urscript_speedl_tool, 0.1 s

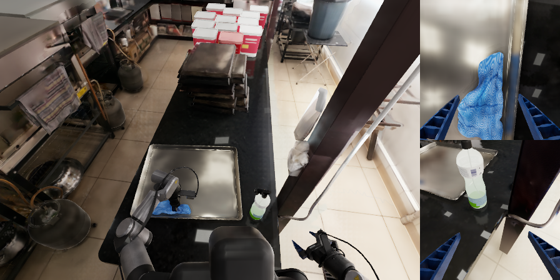R 465 1036 318, -33 57 75, 92 1 39, 101. L -157 1131 538, 17 98 7, 2 7 -100, 84. Camera 1240, 1 74 67, 100 -2 0

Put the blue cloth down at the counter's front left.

speedl(in_tool([0.000, 0.000, 0.000, 0.00, 0.00, 0.00]), a=5) # right
rq_move(0) # right
speedl(in_tool([-0.001, -0.013, 0.128, 0.00, 0.00, 0.00]), a=5) # left
rq_move(40) # left
